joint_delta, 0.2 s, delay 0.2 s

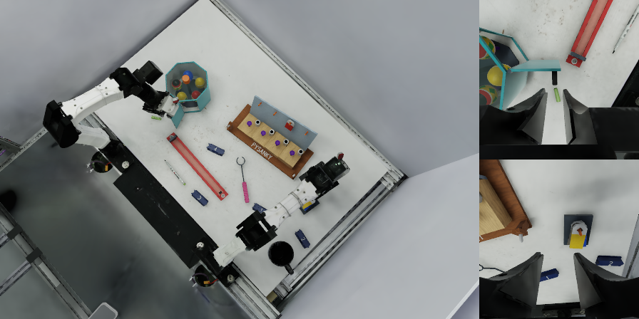R joints -6 124 115 -67 1 4, 446 -356 121, 25 -4 -97, -18 -98 -1, 44. L joints -4 76 62 -61 32 61, 248 229 149, 17 -53 -83, -94 -34 3, 25. Camera 116 -321 1487, 15 16 -98, 72 -70 0

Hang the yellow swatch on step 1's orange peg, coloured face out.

R458586602357492483501 L500500500500500500501
